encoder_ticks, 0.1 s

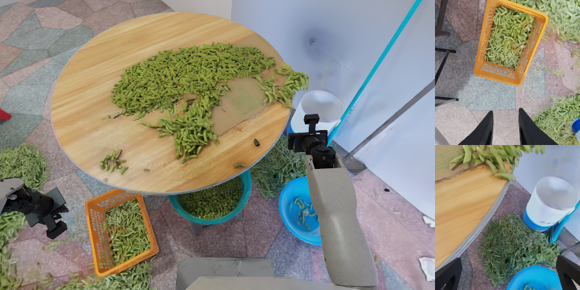R joints 5 -8 0 97 0 -39 -1, 601 -281 87, 80 -8 -60, 0 -99 14, 89. L joints 39 90 -88 -100 -36 -20 38, 306 565 56, -1 0 -100, -69 73 1, 24. Torso joints -239. Base. Camera 161 59 797, 48 -1 -88, 0 -100 1
2109,1960,2051,3155,2045,1601,2036,89,2495,3074,1043,909,1638,1818,2475,24,-239,0,0,2048

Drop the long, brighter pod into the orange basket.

2109,1960,2051,3155,2045,1601,2036,89,2503,3058,1053,901,1713,1864,2532,30,-239,0,0,2048
